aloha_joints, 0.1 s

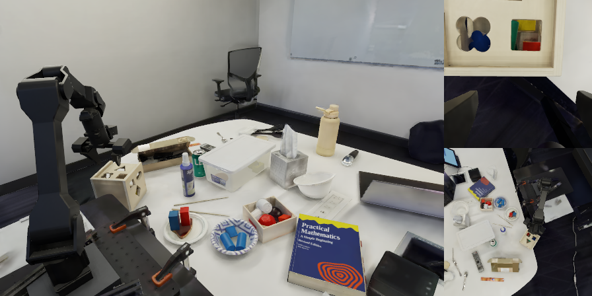R joints 57 121 91 -51 4 21, 243 361 217, 14 9 -99, 59 -81 0, 68. Camera -28 -481 644, 63 64 -44, 70 -71 -3
[1.003, 2.120, 1.585, -0.884, 0.063, 0.366, 0.80]

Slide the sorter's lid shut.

[1.028, 2.031, 1.490, -0.850, 0.084, 0.399, 0.94]
